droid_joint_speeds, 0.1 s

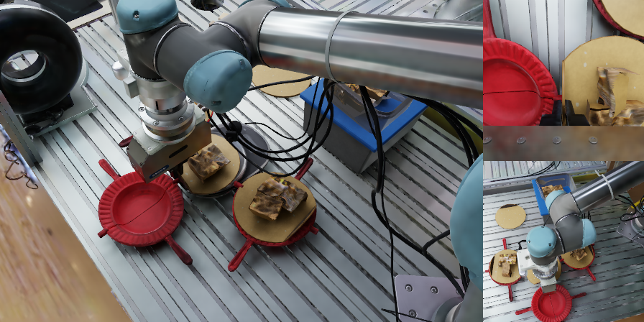R joints 8 -73 94 -110 -91 9, 560 191 61, 0 0 -100, -1 -100 0, 3. Camera 141 399 729, 44 -39 -81, -65 -76 2

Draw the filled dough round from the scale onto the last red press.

[0.07, 0.03, -0.04, 0.02, 0.00, 0.07, 1.00]
